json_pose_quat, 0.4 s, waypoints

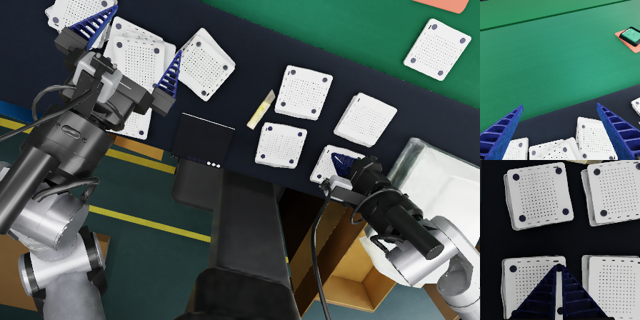R 267 -126 46, 1 43 -90, 100 -1 1, 10. L 432 313 229, 76 -24 -60, -29 -96 0, 103. Camera 543 210 751, -45 -16 -88, 33 -95 1
{"right": {"position": [0.267, -0.126, 0.046], "rotation": [0.153, -0.693, -0.685, -0.162], "gripper": 0.010}, "left": {"position": [0.432, 0.313, 0.229], "rotation": [0.067, 0.885, -0.132, 0.442], "gripper": 0.103}}

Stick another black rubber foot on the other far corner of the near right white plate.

{"right": {"position": [0.268, -0.129, 0.040], "rotation": [0.154, -0.694, -0.684, -0.164], "gripper": 0.000}}
